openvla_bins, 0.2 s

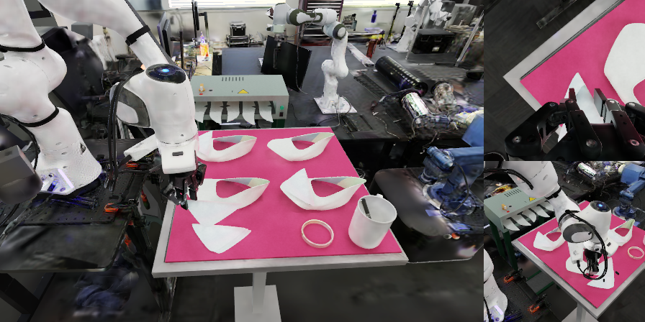R -140 105 694, -1 77 64, 57 -52 64, 31. Camera 632, 0 -78 -63

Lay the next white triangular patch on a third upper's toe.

128 128 128 128 128 128 0
